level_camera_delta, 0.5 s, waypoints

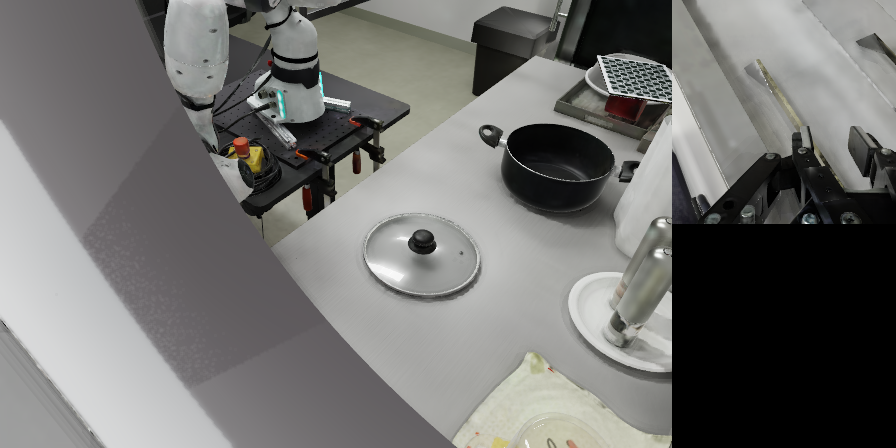R -463 860 881, -80 60 -4, 60 79 -12, 31. Camera 783, 0 67 75, 100 0 0

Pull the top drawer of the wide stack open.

R475499498492504509500
